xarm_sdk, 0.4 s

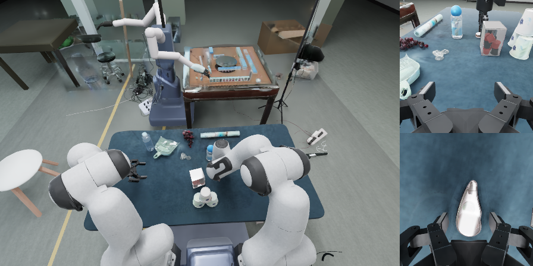R 473 -78 24, -1 0 -100, -30 95 0, 60. L 428 376 132, 26 -84 -47, -96 -29 0, 85. Camera -67 17 1117, 63 2 -78, 1 -100 -2
right.set_servo_cartesian([473.0, -77.8, 24.3, 179.9, -0.3, -162.3])
right.set_gripper_position(599)
left.set_servo_cartesian([428.4, 375.9, 131.6, 179.9, -62.0, -73.0])
left.set_gripper_position(848)

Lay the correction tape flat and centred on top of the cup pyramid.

right.set_servo_cartesian([474.2, -77.2, 22.0, 179.9, -0.3, -162.2])
right.set_gripper_position(199)
left.set_servo_cartesian([428.3, 375.8, 131.7, 179.8, -62.0, -73.0])
